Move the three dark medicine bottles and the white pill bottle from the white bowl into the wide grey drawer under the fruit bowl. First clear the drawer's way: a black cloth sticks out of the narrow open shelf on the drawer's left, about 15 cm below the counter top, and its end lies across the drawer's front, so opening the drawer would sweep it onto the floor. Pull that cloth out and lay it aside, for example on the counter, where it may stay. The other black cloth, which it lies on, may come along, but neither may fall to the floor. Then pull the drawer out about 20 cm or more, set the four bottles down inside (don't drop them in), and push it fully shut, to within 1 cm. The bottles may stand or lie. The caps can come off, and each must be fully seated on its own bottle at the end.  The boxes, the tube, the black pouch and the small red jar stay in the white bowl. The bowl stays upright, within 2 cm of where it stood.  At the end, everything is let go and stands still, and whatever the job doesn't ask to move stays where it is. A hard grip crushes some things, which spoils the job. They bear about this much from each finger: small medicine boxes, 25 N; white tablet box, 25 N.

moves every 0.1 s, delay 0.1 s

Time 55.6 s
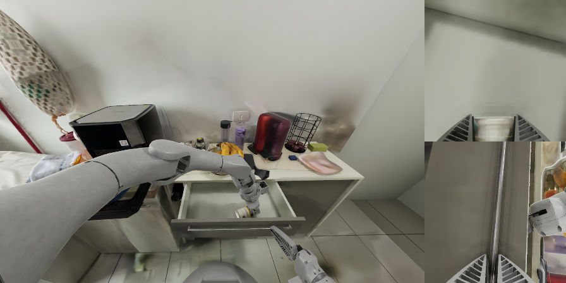C533 R564662315467527591492404525009e566586181 L559679347533593513531502405044e470545315 E500533

L499501500500500500511
L498501501
L497501501
hold
L499491500
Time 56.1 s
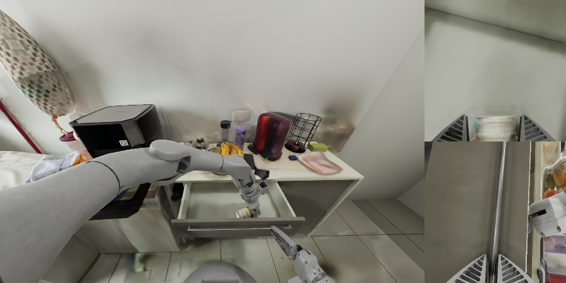C533 R564662315467527591492404525009e566586181 L559680347533594513531502405056e469544315 E500533

L499481500
L495464500501499500500
L490453501
L474455504502495498500
L460461506504490497500
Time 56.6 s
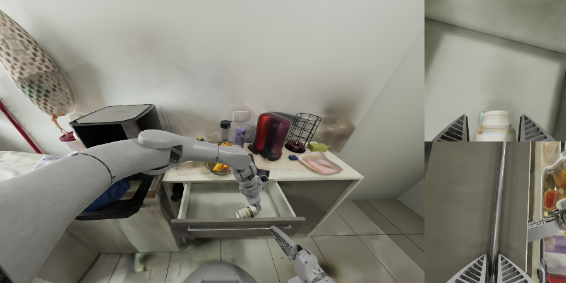C533 R564662315467527591492404525009e566586181 L556665347533593515532504405056e461538317 E500533

L450466505504489496500
L449467505504489495500
L449467506504488495505
L449467506504487495505
L450466506504488495500
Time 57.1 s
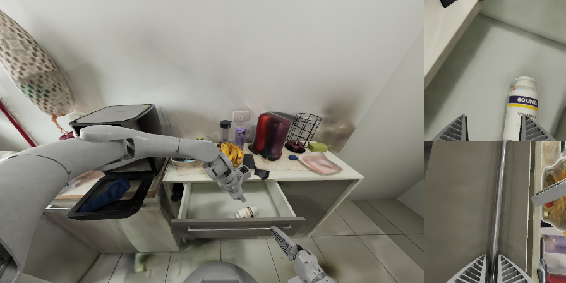C533 R564662315467527591492404525009e566586181 L530647349536588530551509415060e426533315 E500533

L450466506504488495500
L449466507505488495500
L449466506505488495500
L449466506504487495500
L450466506504487495500
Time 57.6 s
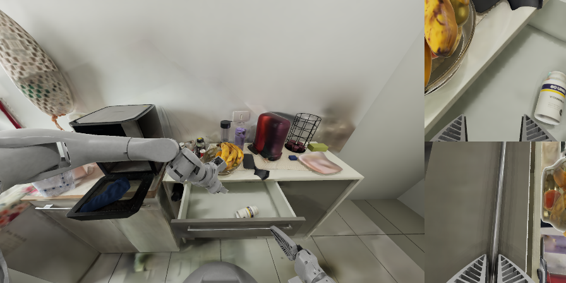C533 R564662315467527591492404525009e566586181 L508632352535583543566510426060e402528302 E500533

L461474505503490496505
L472482503502493498505
L486490502501497499500
L496495501
L500498500
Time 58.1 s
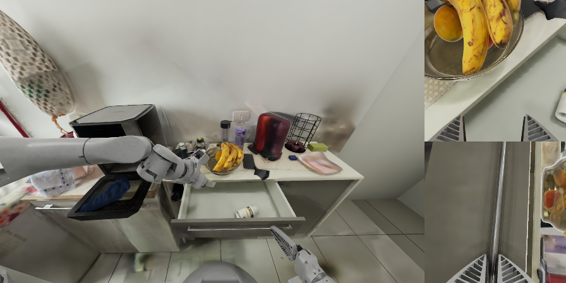C533 R564662315467527591492404525009e566586181 L493623354533579551575510435063e389524288 E500533

L501498500
L501498500
L501498500
hold
hold
hold
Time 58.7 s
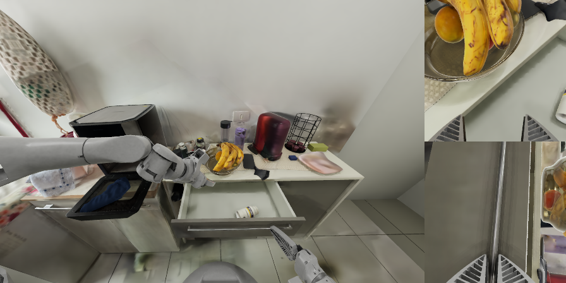C533 R564662315467527591492404525009e566586181 L493622354533579551575510435063e389524288 E500533

hold
L499499504501499499500e499502499
L497496519502496498500e499505498
L492492540504493496500e499510499
L484492556505490495500e499515498
L475492566506488494500e498519497
L465492570506486493500e498522495
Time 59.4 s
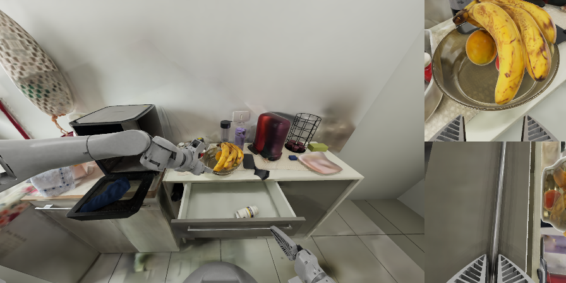C533 R564662315467527591492404525009e566586181 L489616373533573560582510444063e388528287 E500533

L453494570505484493500e497524493
L442498565504483493500e497524492
L435503556504483494500e497524490
L431506546503483495500e497522489
L436510533502486496500e497518489
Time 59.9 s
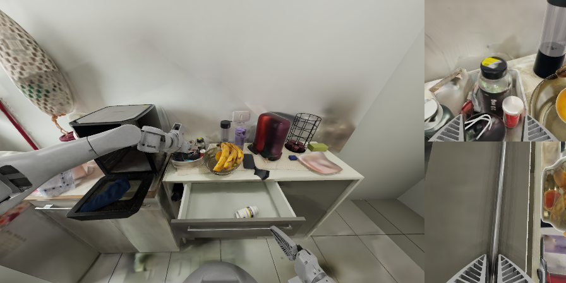C533 R564662315467527591492404525009e566586181 L463607409522561577596503471063e387537283 E500533

L448511522501489497500e498514491
L467510511500493499500e499509495
L486507503e500504498
L496504500
L498501501
